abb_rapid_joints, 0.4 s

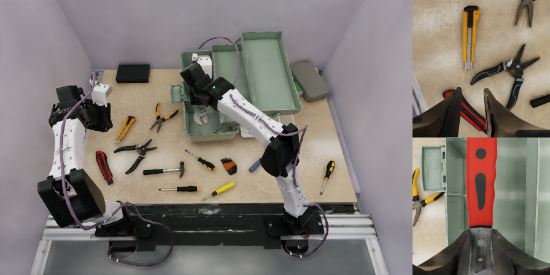R joints 46 124 125 -49 28 30, 431 30 219, 73 9 -67, 8 -100 -5, 23. L joints 20 81 69 -42 22 28, 337 377 184, 61 -17 -77, -27 -96 0, 28. Camera -161 15 972, 48 -1 -88, -1 -100 0
T_ROB_R: MoveAbsJ [46.0,123.6,125.1,-48.9,27.8,30.5], vmax, fine, tool0;
T_ROB_R: g_MoveTo 23.4;
T_ROB_L: MoveAbsJ [20.1,80.9,68.5,-41.9,21.7,27.8], vmax, fine, tool0;
T_ROB_L: g_MoveTo 27.8;

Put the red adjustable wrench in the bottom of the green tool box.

T_ROB_R: MoveAbsJ [46.4,127.8,130.6,-49.2,30.6,29.1], vmax, fine, tool0;
T_ROB_R: g_MoveTo 0.0;
T_ROB_L: g_MoveTo 28.1;
